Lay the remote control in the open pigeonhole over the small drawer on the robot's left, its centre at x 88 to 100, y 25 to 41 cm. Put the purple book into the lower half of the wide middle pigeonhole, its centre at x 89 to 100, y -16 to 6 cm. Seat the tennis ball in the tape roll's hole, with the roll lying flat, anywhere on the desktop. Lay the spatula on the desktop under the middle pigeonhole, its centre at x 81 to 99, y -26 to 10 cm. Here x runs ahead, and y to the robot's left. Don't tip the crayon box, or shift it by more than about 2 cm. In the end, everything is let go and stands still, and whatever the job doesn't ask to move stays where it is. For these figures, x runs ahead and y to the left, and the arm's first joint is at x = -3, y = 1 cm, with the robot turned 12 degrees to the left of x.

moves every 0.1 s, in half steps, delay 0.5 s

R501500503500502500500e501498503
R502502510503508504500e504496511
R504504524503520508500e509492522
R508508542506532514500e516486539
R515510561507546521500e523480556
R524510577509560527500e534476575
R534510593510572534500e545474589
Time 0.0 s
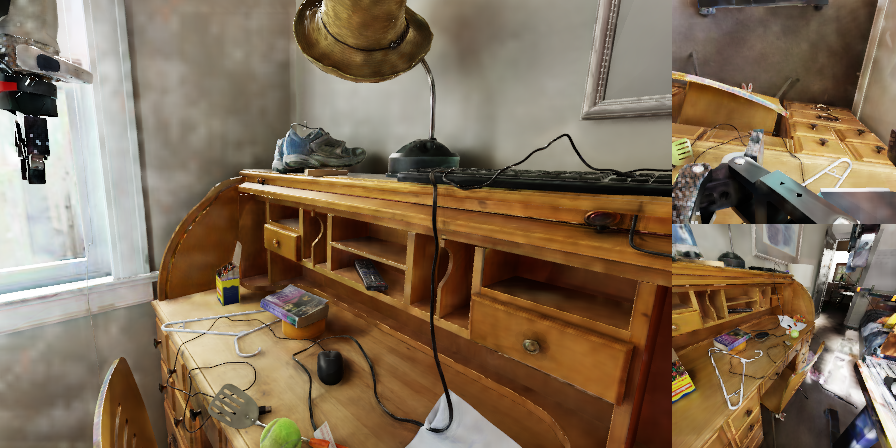C511 R373516387494600496426499567083e315444287

R546510605509582540500e558474600
R560512617506590546500e572478607
R576514625506598552500e585482612
R593516631503606557500e600488614
R615520633502612563500e612498611
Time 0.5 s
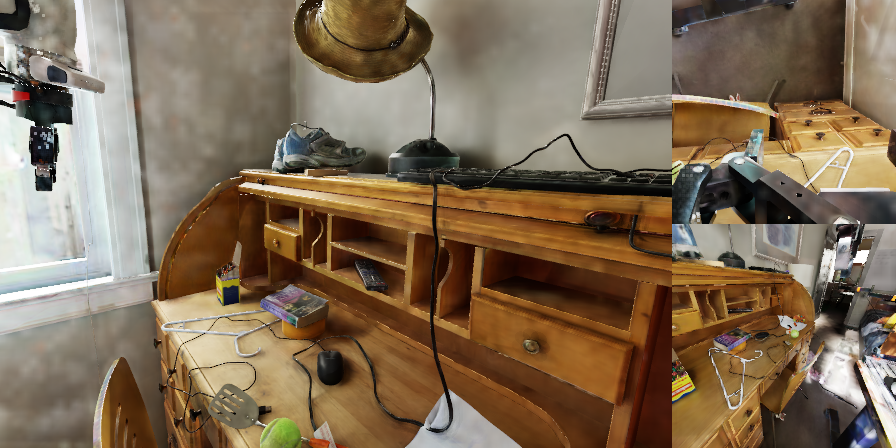C511 R374518394485599502443489582083e318442292

R636522630501618570500e626508605
R658524623500622576500e638518595
R678528613501624583500e648530584
R700532597500624589500e653540574
R719538577501624597500e658552560
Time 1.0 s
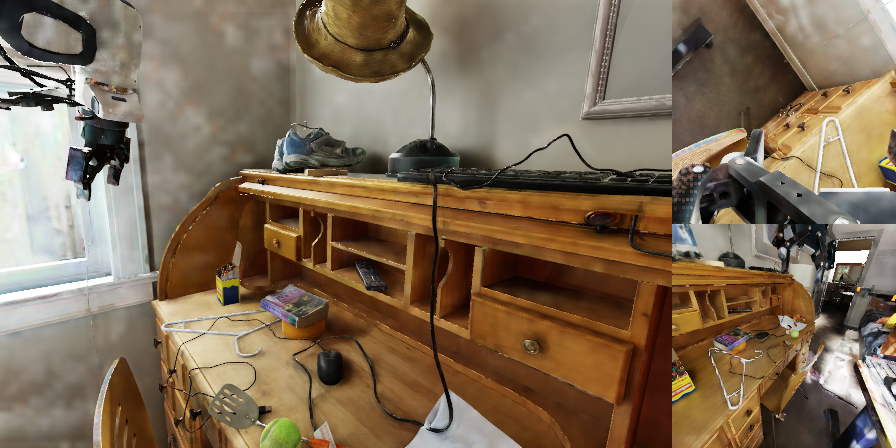C511 R385522412464590523504476597083e329439308

R735544556504622600500e661562544
R745548537508620605500e661572526
R750554514512614606500e657580513
R747562493516610608500e649588500
R744568471520604608500e639592489
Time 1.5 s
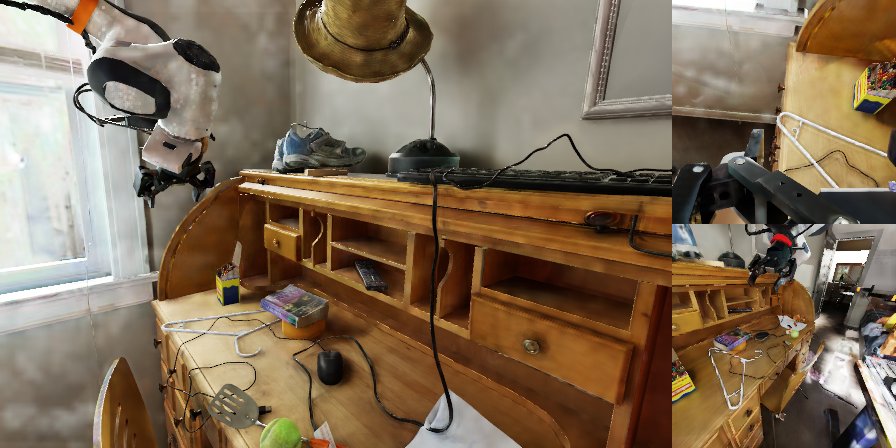C511 R414528431457570557578496563083e351442323

R733572453524598605500e629596479
R722574436526592600500e615596470
R705574425530584593500e602594466
R683572419532576585500e588590463
R661568419532568576500e576584464
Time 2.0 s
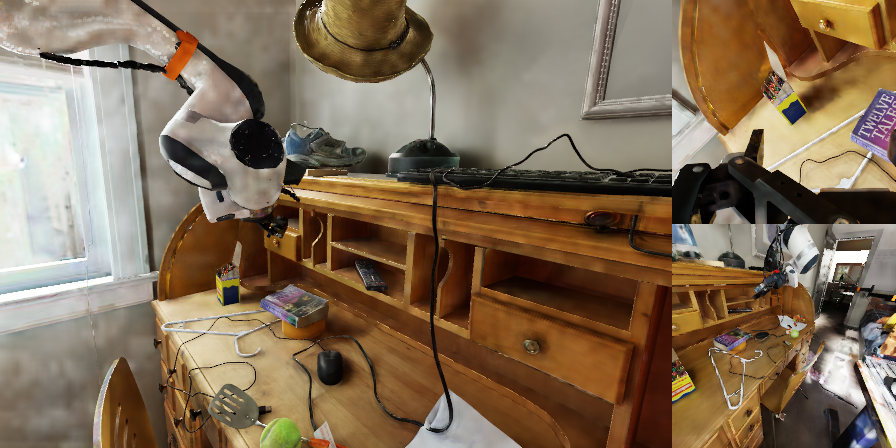C511 R457540431477544587586552497083e377454326

R637564425530558566500e562574466
R614552436526548555500e550564471
R589540451522538542500e537552478
R565524468516526530500e525538486
R543508486511516519500e515524492
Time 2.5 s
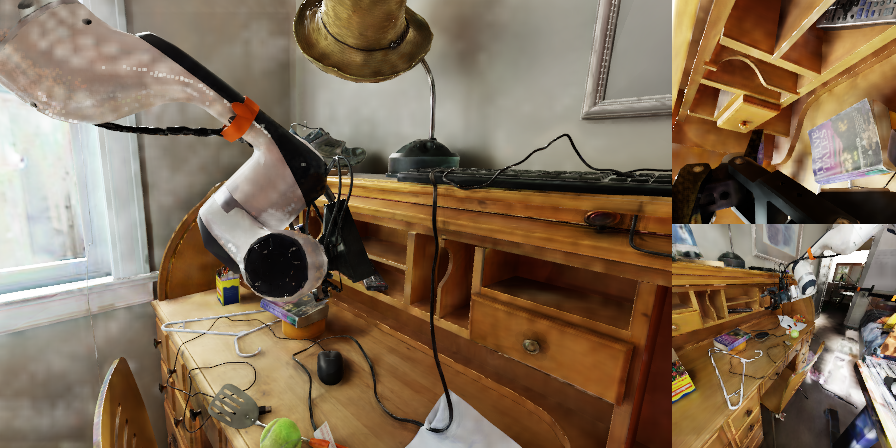C511 R493556415509526596532591473083e395468321

R530498499506510510500
R521492504506508505500
R518492504504506504500
R515496501503506504500
R516498499503506504500
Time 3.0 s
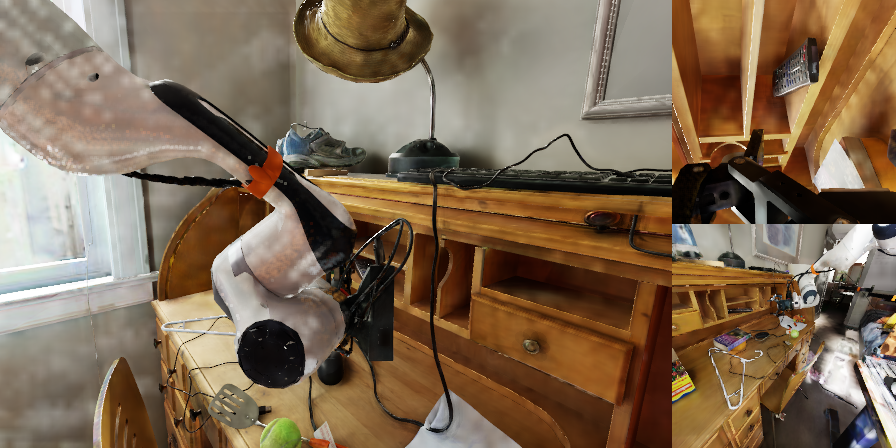C511 R509566403527519594499598480083e403478316

R514498498503506504500
R509498500
R504500500
hold
hold
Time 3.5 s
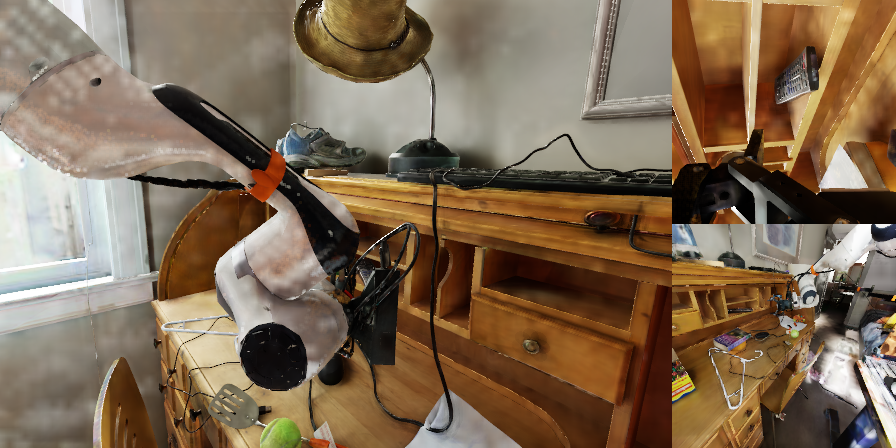C511 R511566403528518594496598482083e404479316

hold
hold
R507508526504502497487
R514516552506506496487
R524532590512510493466
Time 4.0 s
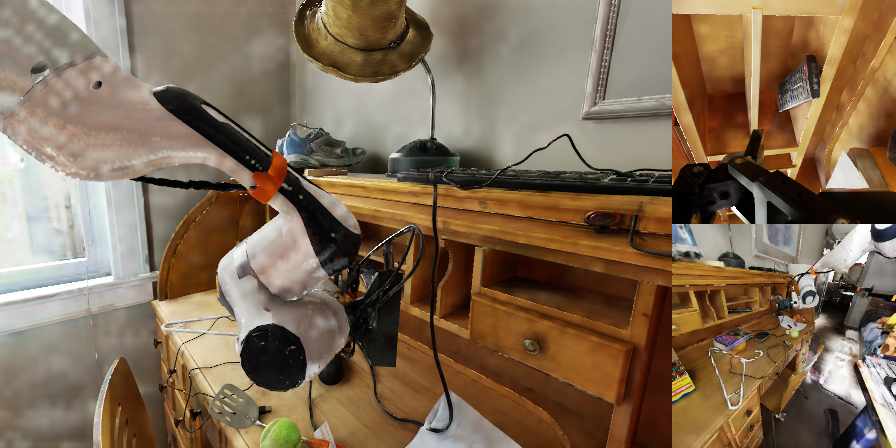C511 R512565403530518594494598483083e404480316

R534546622514514489475
R536546625512512490476
R541542616507508490483
R542528590502504492491
R542514568500502491500
R535506542499502493500
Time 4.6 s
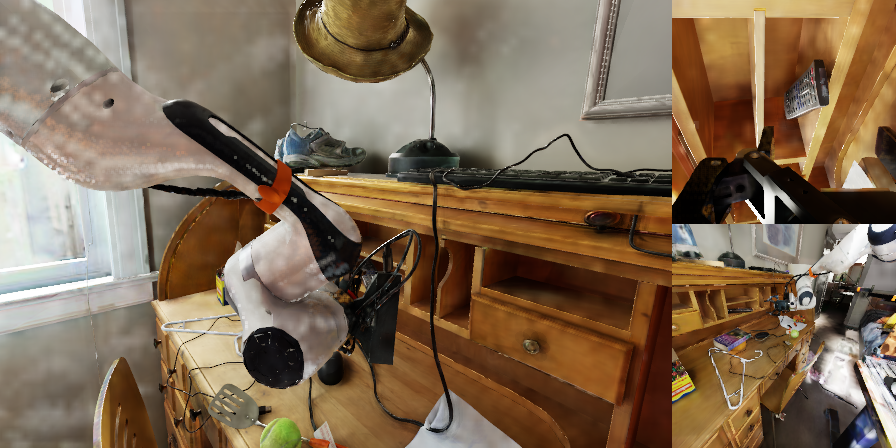C511 R514566410534513593493599489066e406483318

R523504525
R514504516
R507504512
R505504513
R502504514
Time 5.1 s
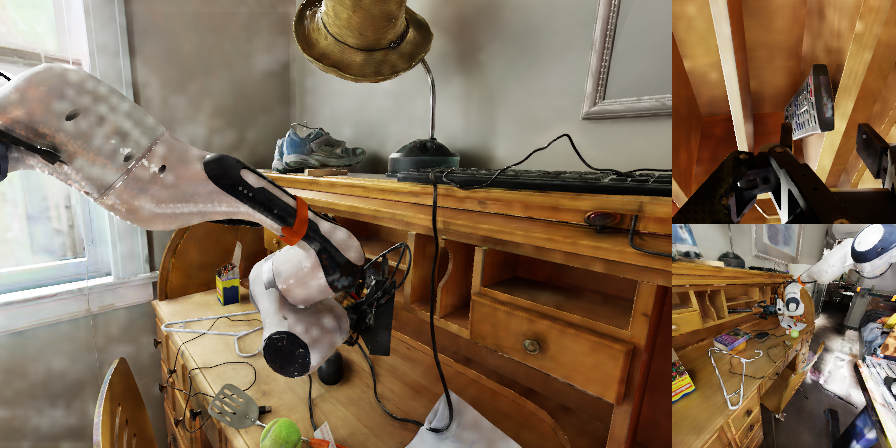C511 R519572428538508592495600494046e410496327

R499506515496498498460
R498506517496498498460
R497506514496498498460
R497506514496498498465
R496506512496498498474
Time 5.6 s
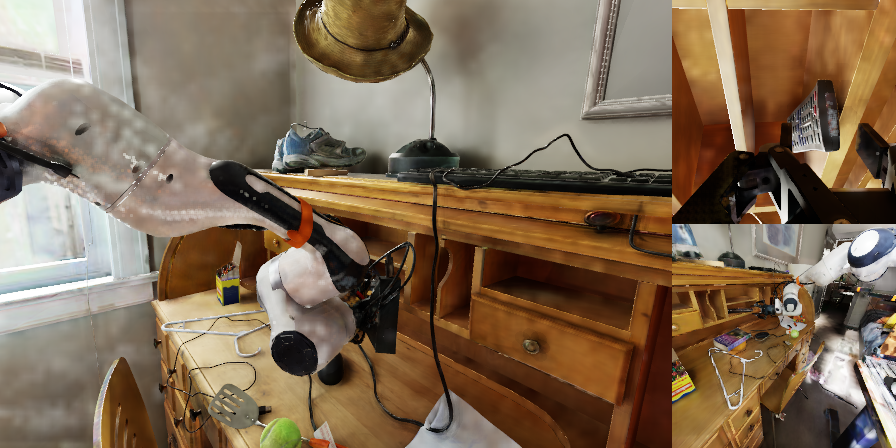C511 R522572430539506592496600495046e410499328

R497506510496498498482
R496504512498498499484
R496504512498498499484
R497504510498498499484
R496504507
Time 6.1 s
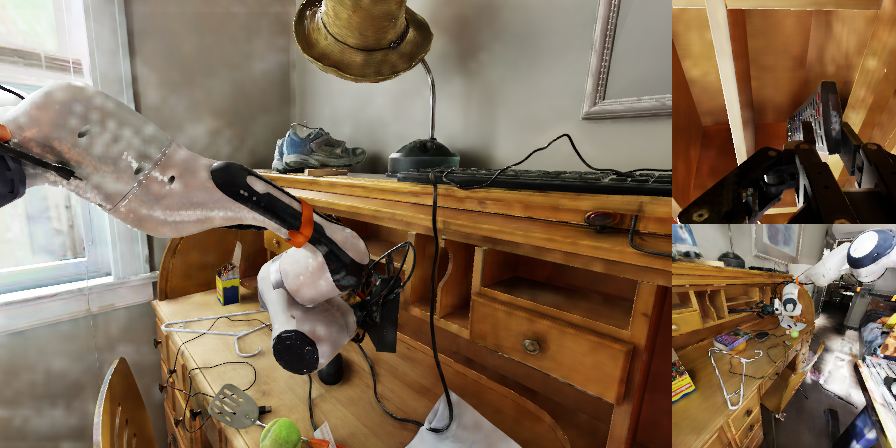C511 R522572431539506592497600495017e410500329

R498504504
R498504499
R499504497
R499504497
R497504496
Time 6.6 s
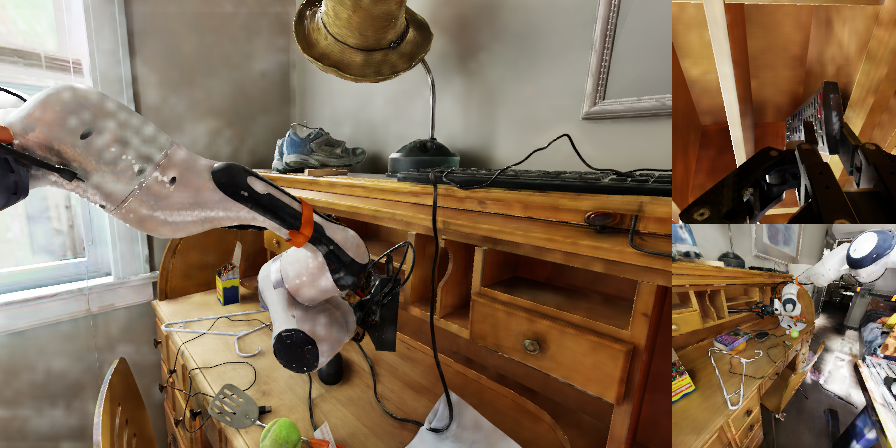C511 R522572432539506592497600494016e410501329

R487494478
R478484460
R446480429
R416478400
R388474380
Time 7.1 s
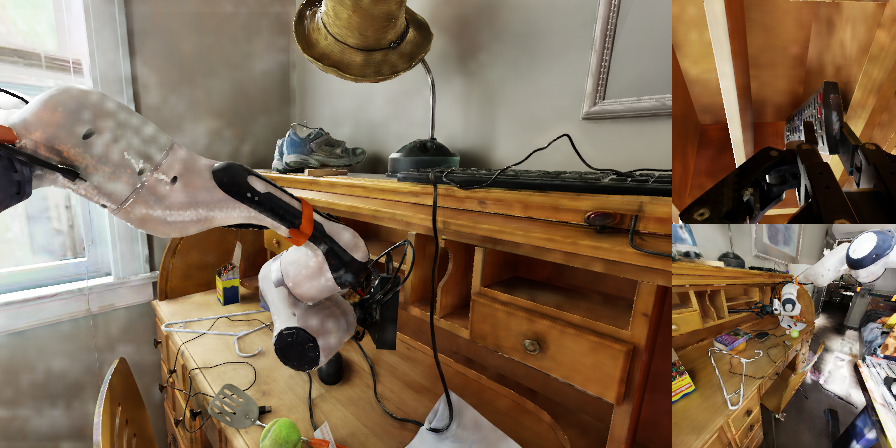C511 R522572432539507592497600494016e410500329

R367470372
R354466376
R347462386
R345446430
R348430474
R347408534
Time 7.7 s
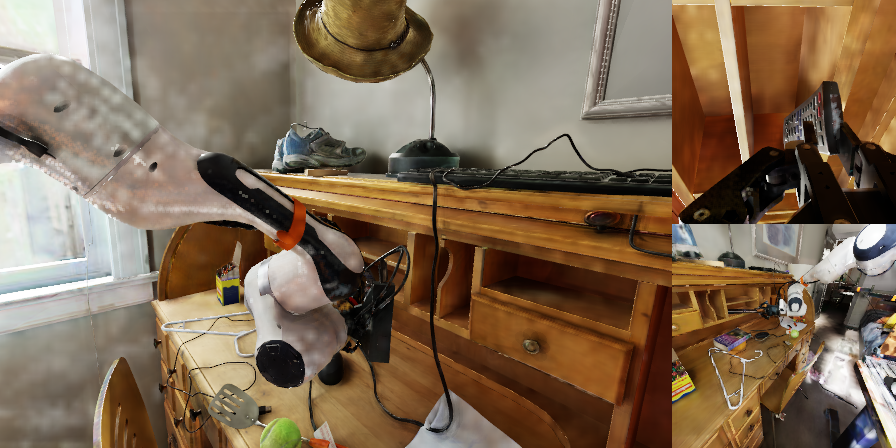C511 R516572421539507592496600494016e409492323

R346394576500498496490
R345390602498498495490
R347396607496498494490
R351410611495500493490
R358422610495502493490
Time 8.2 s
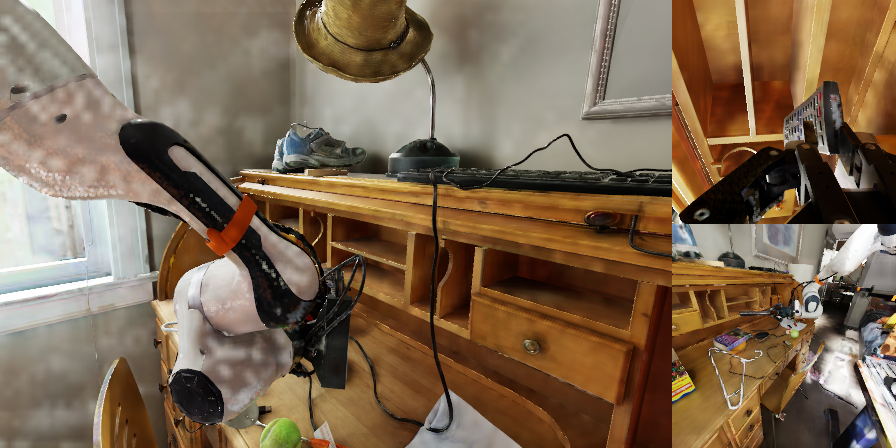C511 R497570406539508592494600494016e401475314

R364440616494506495490
R370452619494508495490
R383464614495508493490
R394470606495508493490
R421476579495506493490
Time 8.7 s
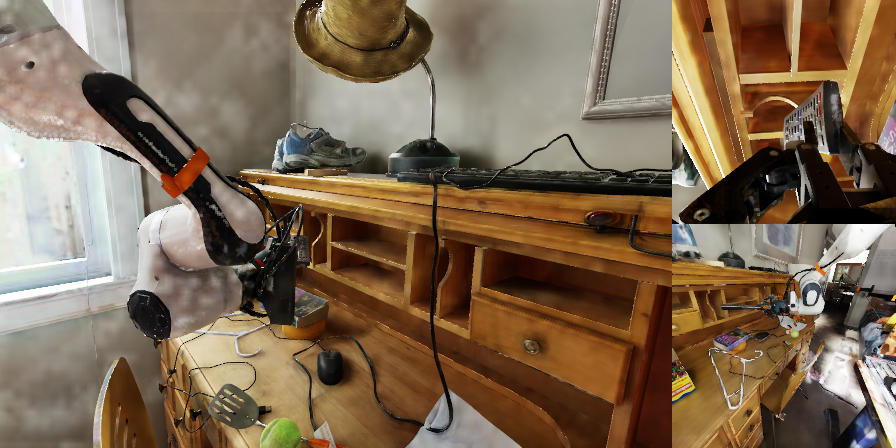C511 R475554426539506592494600496016e389461319

R444480555496506494490
R471480528496504494490
R487480509496502494490
R495480502496502494490
R496480500496502494490
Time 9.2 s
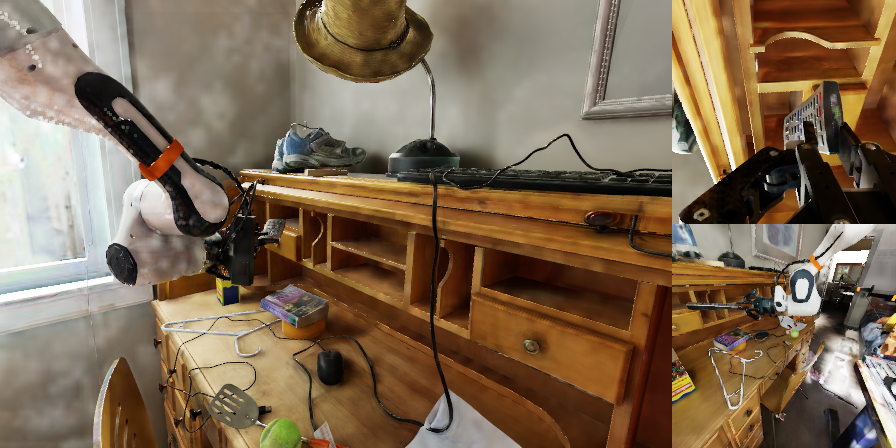C511 R455549450543507590494600495016e381457328

R494482499497502492490
R493482501497500492490
R491482500496500494490
R492484498
R496488496
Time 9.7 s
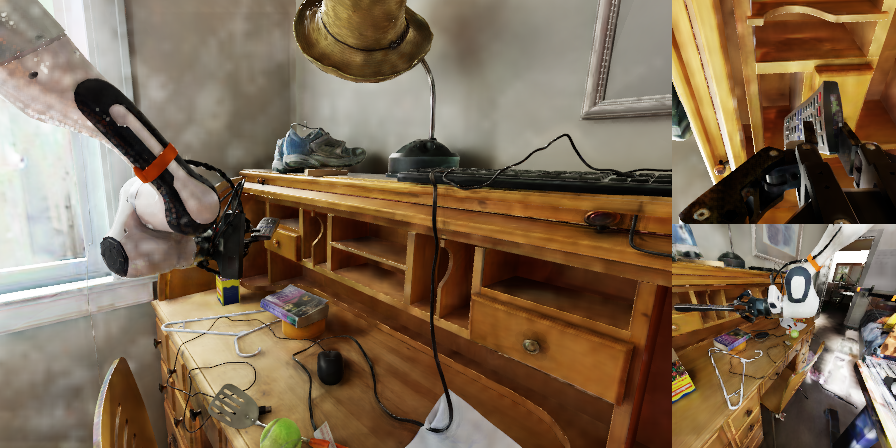C511 R450548455544507589493600495016e380457331

R498494495
R498500495
R496506494
R496506496
R496504498
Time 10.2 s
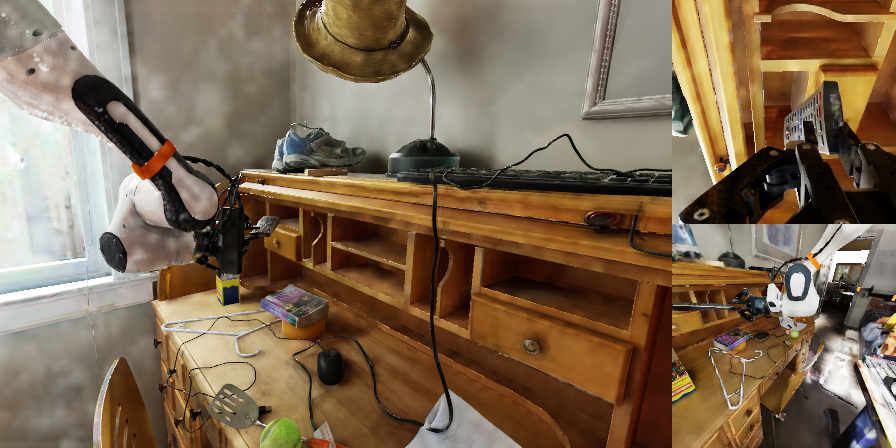C511 R450546456545508589496600493016e379456331

hold
hold
hold
hold
R506498523
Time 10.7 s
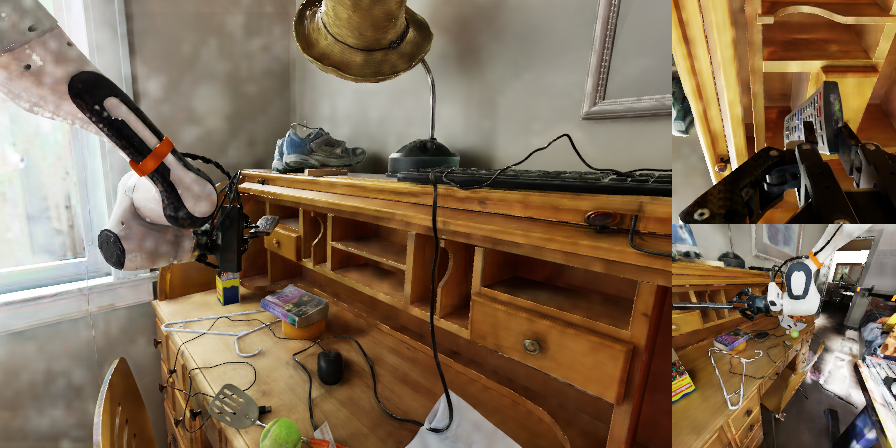C511 R449546455545508589497600493016e378456330

R514498547
R524500581
R533504613
R540516631
R547526639
R554534638
R559538637
R559542632
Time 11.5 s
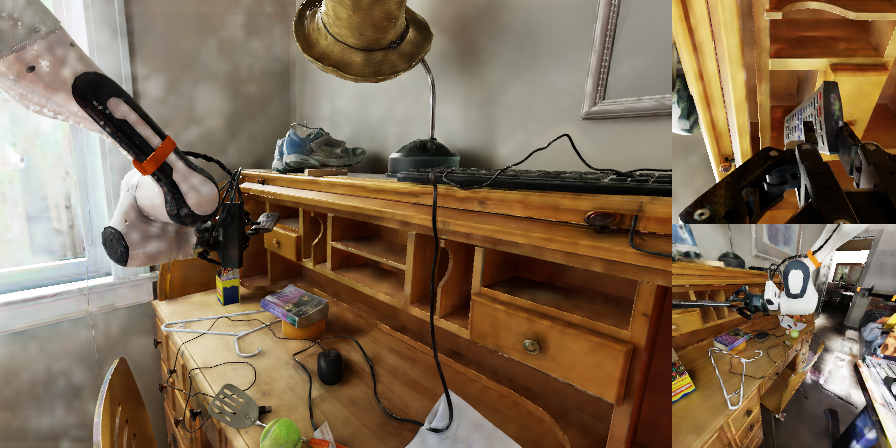C511 R450544459545507589498600494016e379457332

R558544627
R550550603
R542554581
R534554553
R528550534
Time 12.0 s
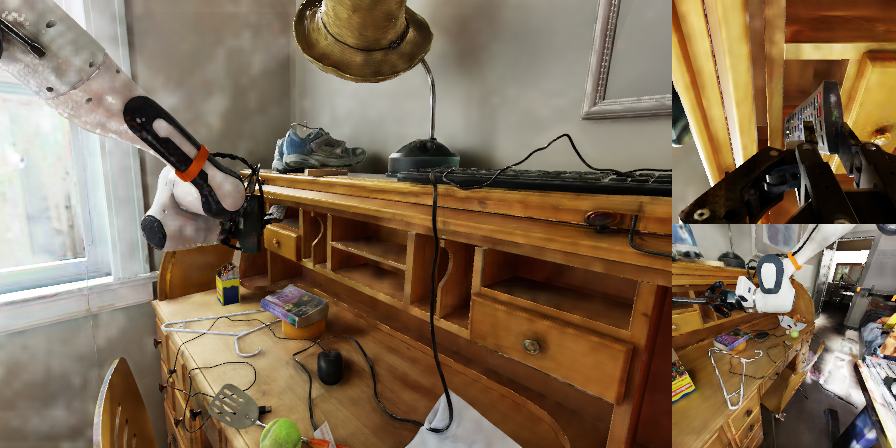C511 R454542481544505590498600495016e386467342

R522546520
R516540512e514538516
R513538511494500499526e512534512
R510538512496500500526
R509536509496500500525
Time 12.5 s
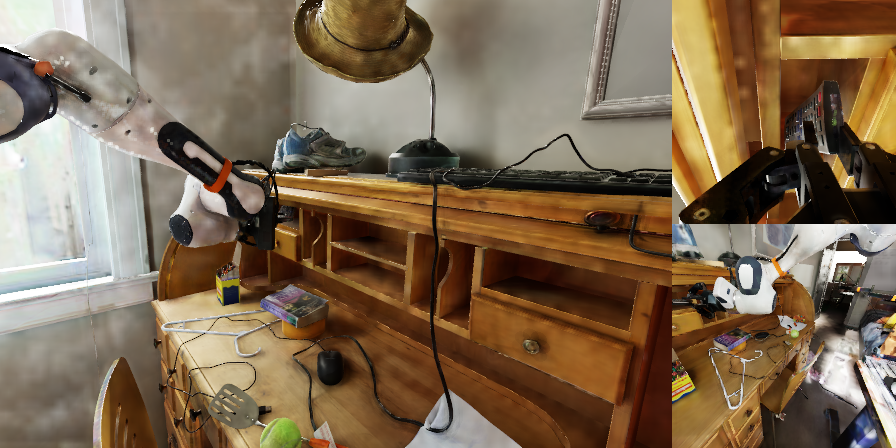C511 R459544495544505590497600496016e390479351

R509536509496500500524
R510536507495500502515
R510538507495500502507
R508536506
R504526506
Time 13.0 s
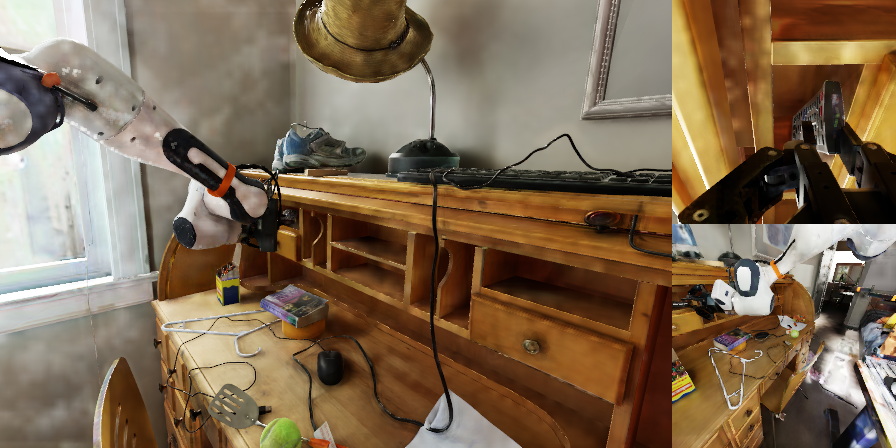C511 R460545496545505589497600496022e391482352

R499514506
R497504505
R496496504
R495494502
R496496500
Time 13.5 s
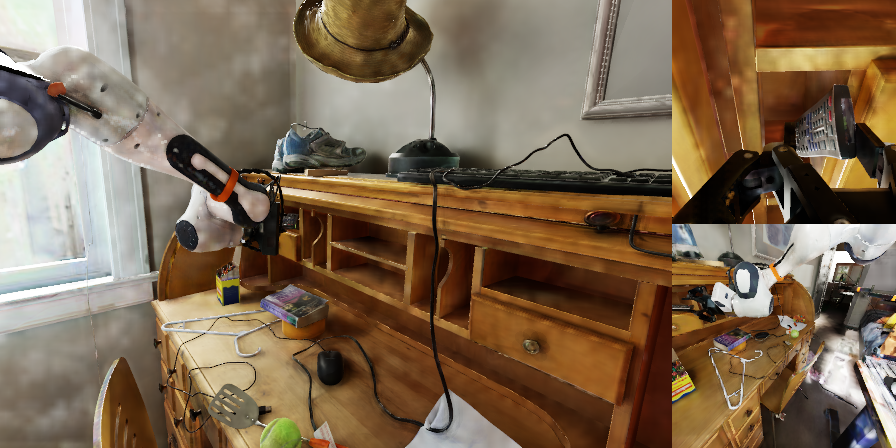C511 R461549496545507589496600494041e392484353

R496498498
R497500496
R497500496
R498500495
R498500495
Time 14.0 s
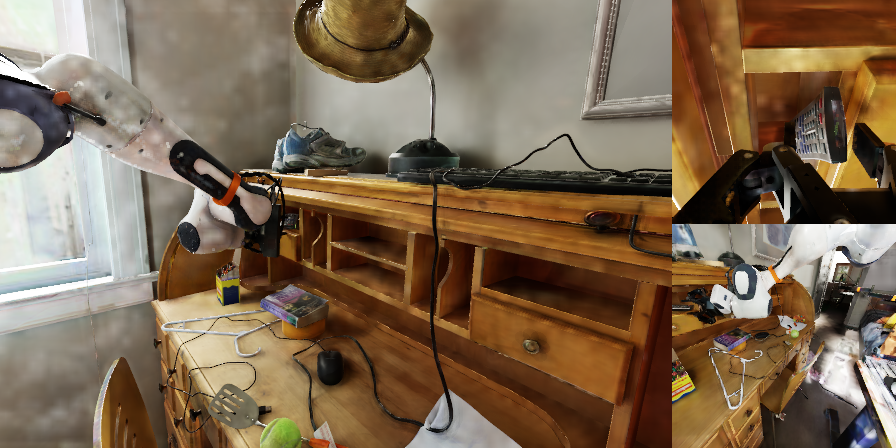C511 R462550498545508589496600494041e393486354

R498500495
R498500495
R498500495
R497500496
R497500496
R497498496
R497498496
R498496499
hold
R487496476
R476496450
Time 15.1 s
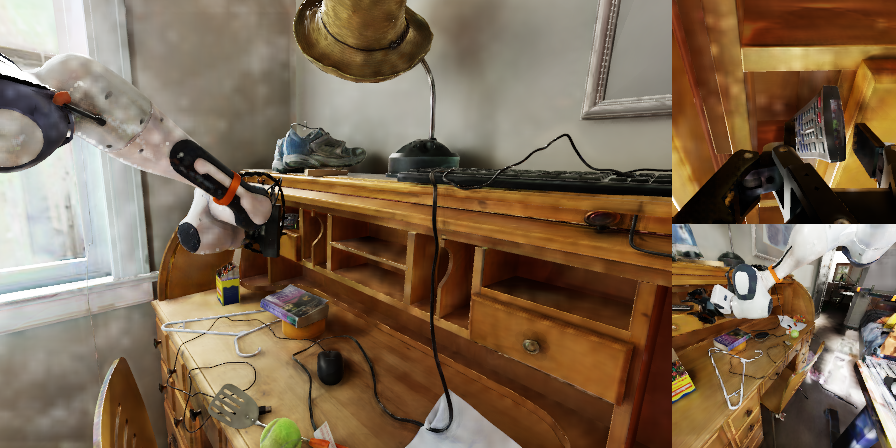C511 R462550497545508589496600493041e393486354

R457502407
R444506370
R441534348
R441560339
R443582345
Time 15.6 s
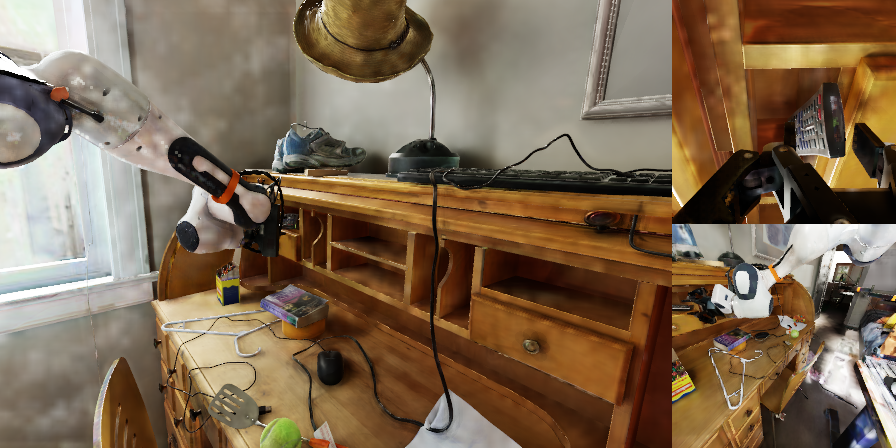C511 R460550496544508589496600493041e392484352

R445594354
R455606375496502503516
R467614392488502505516
R480612419480504508531e529522474
R491608442478504509523e531532486
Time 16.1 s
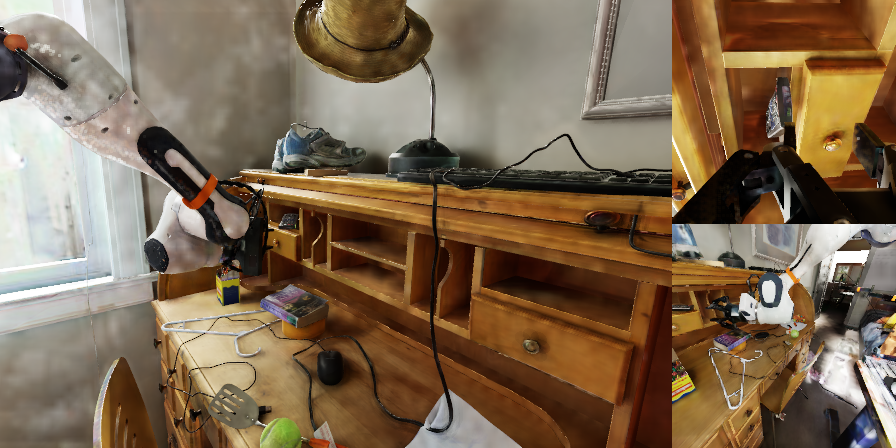C511 R454558474545509589496600492041e391472342

R498588468481504506521
R504572487483502503513
R507544504489502499505
R508524515495502497500
R509510522
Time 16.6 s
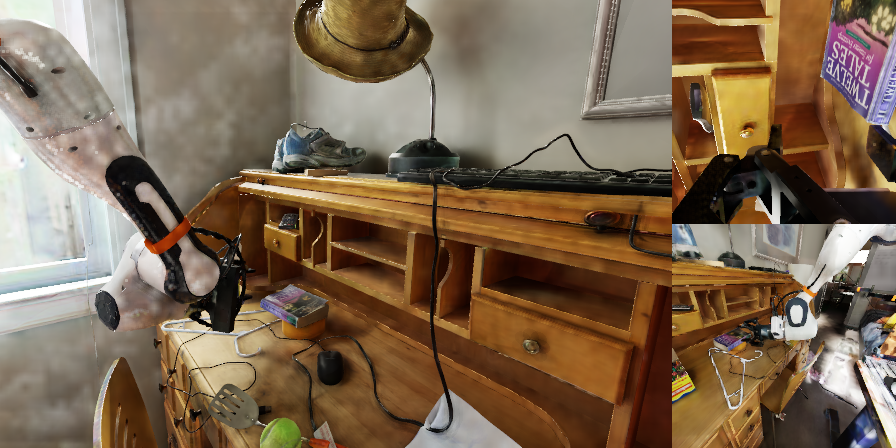C511 R447581449545519587489598484063e393471334

R511504523
R511502523
R511502523
R511504523
R508504520
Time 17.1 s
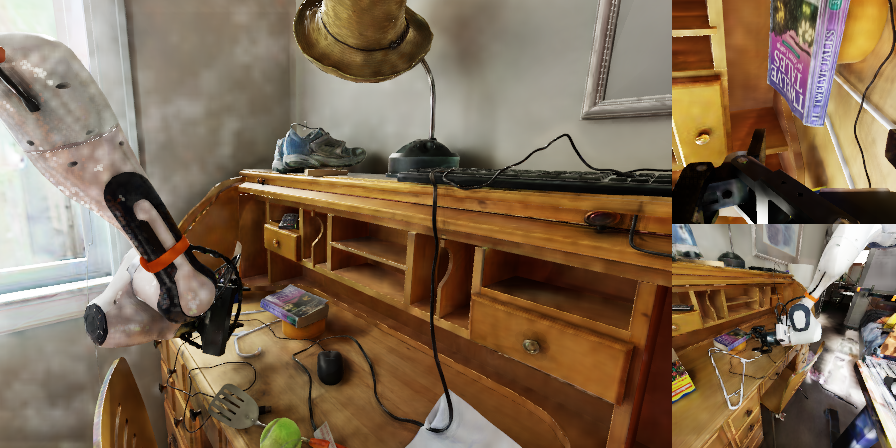C511 R446592443545528585485596476081e396473333

R505504513
R504502506
hold
R502498496
R500496496
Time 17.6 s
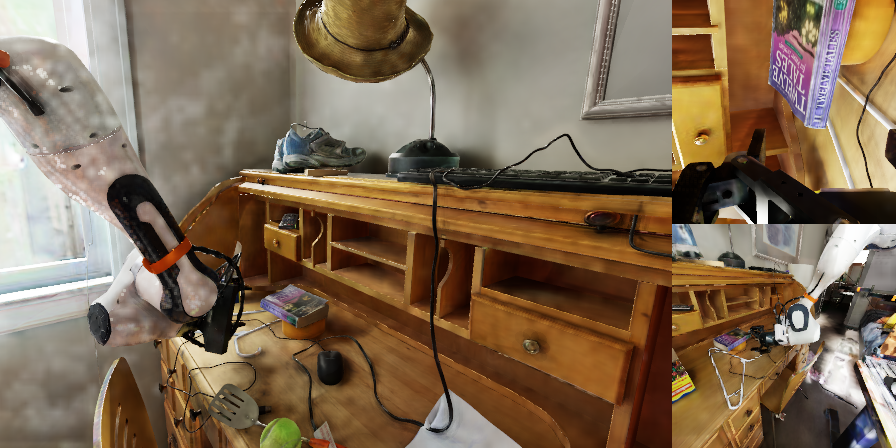C511 R447592445545528585487596476081e396474334

R500496496
R500496496
R497496496
R497496496
R497498496
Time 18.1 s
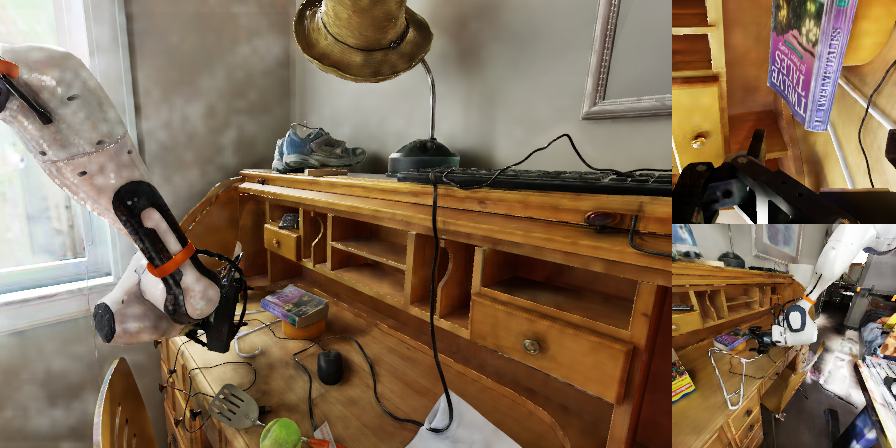C511 R447593447546528584487596476081e398476334

R497498496
R497498496
R496498498
R496498498
R496498498
R496498498
R496498498
R496496498
R498496499
R500496500
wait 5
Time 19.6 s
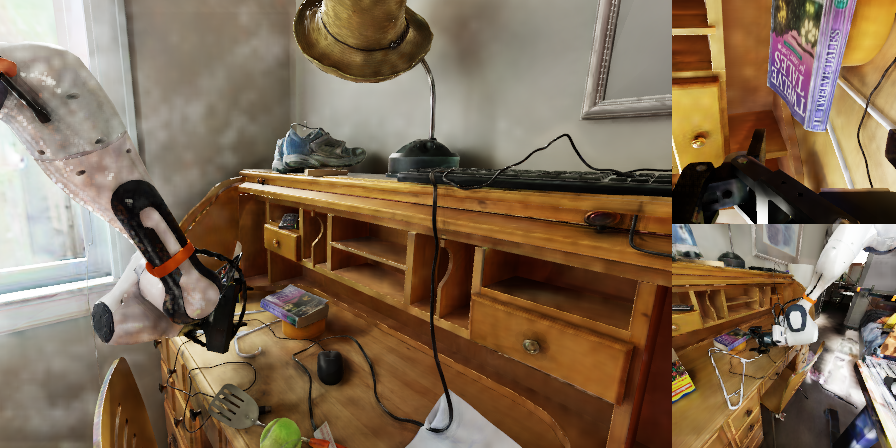C511 R447593446546528584487596476081e397476334

R513514522
R526528542
R543538571
R554550594
R559552605
R560548604
R556542590
R551538577
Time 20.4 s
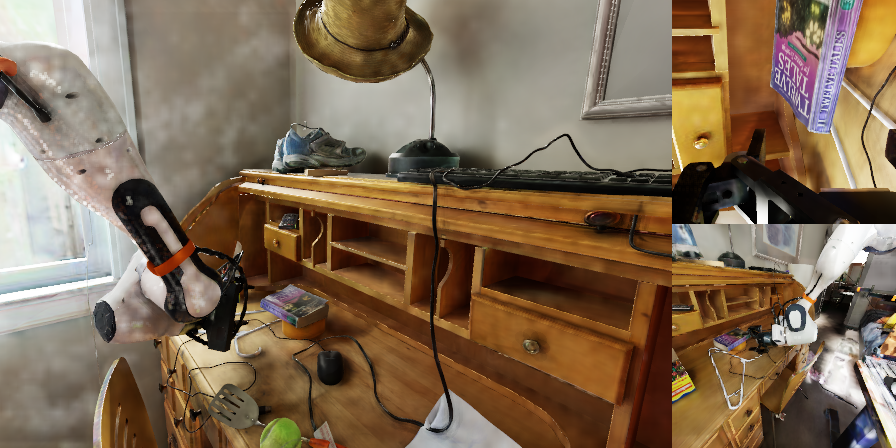C511 R448592448546527584487596476081e398477334

R540536554
R530534535
R523534520e511544514
R520530514e511538510
R516530512497502501460
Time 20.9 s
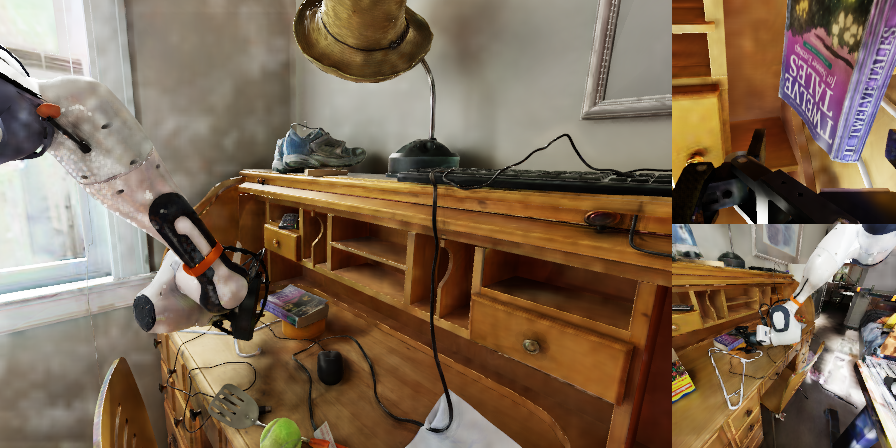C511 R455594463546526585487596477081e400486342

R513526513497500501460
R512518512501500498460
R512508512504500496460
R512500512507500495460
R513494511511500492460
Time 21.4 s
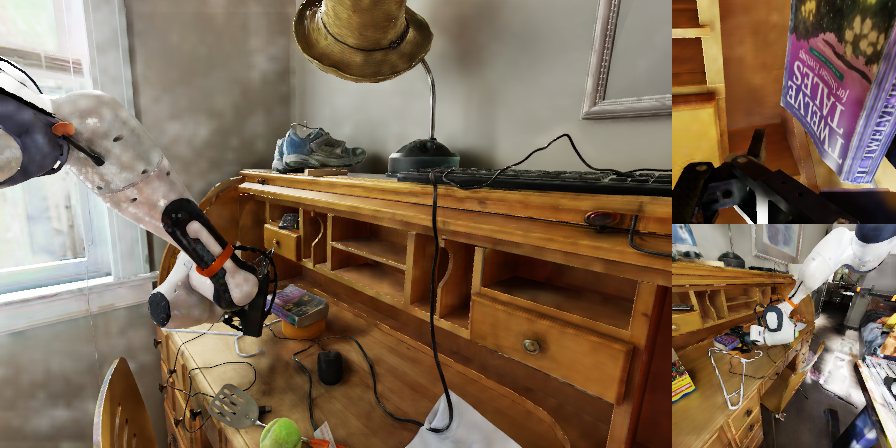C511 R459595467546527585487596477080e401491344

R512496508511500492460
R509502504508500493464e518526487
R505508503504498496473e518524487
R505508503504498496472
R505508503503498495473
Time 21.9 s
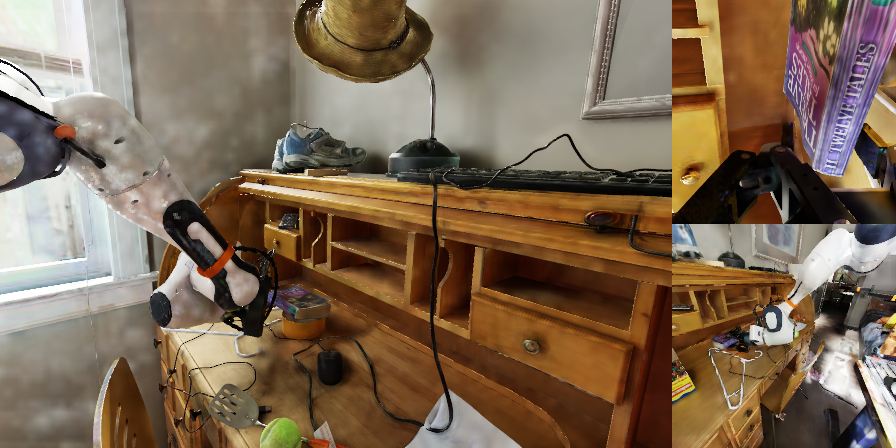C511 R459595468546526585487597478040e401491344

R505510503503498495490
R504508504
R504506504
R503504504
R503502504
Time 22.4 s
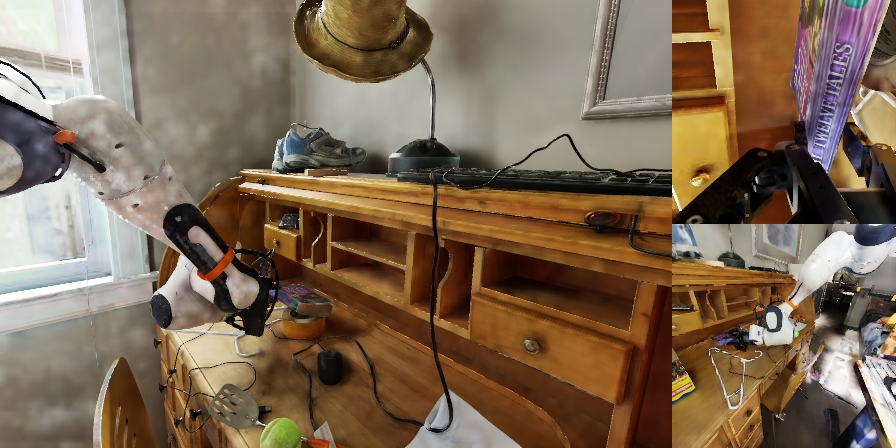C511 R460594468547523585488597480028e402492343

R503502504
R503502504
hold
hold
hold
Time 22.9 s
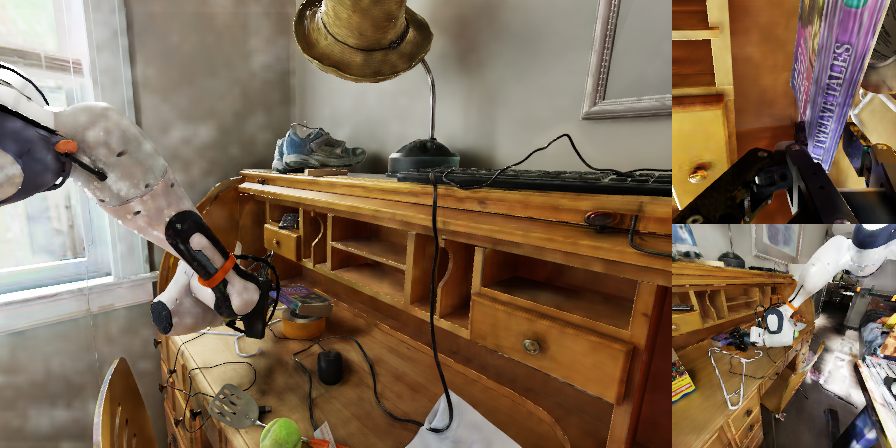C511 R460595468547521586490598482028e403494342

hold
hold
R498506499496500503514
R498510499495500502510
R499514502494500504524
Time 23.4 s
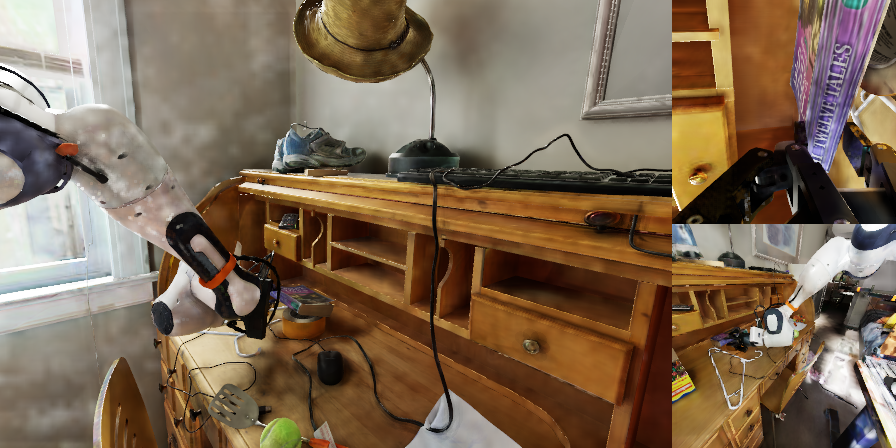C511 R460595469547521586490598482028e404495343

R501518503493500505518
R504518506491500505529
R505518507490500506524
R506516510491502505530e499514511
R506514510493502505522e499514511
R507514512496502504514
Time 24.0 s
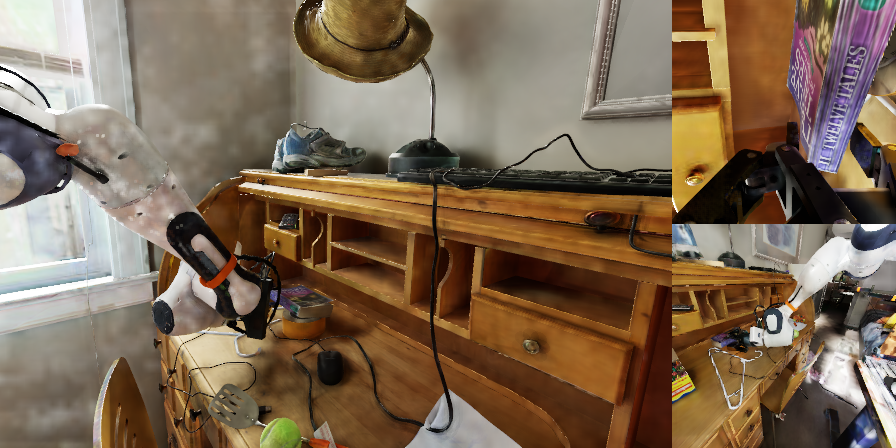C511 R460596469547522586490598481040e404495343

R506514514496502503506
R507512517
R507512517
R505510516
R506510514
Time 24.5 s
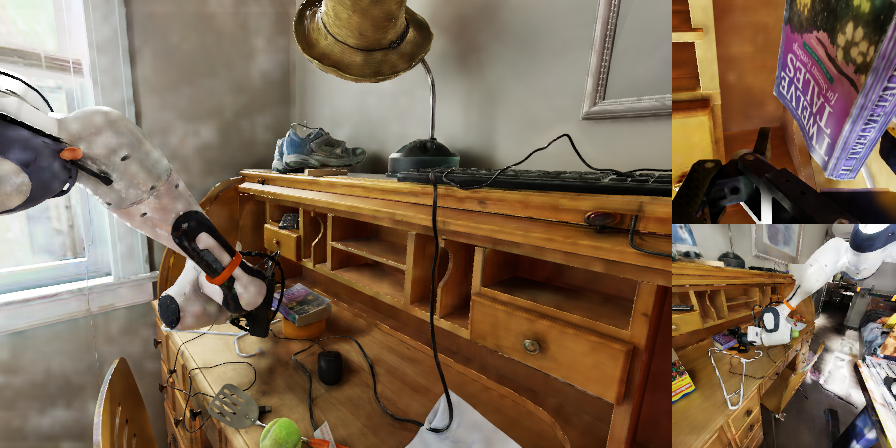C511 R461597470545526585488597477078e404496344

R502510510
R499510506
R496510503
R497510501
R496510500
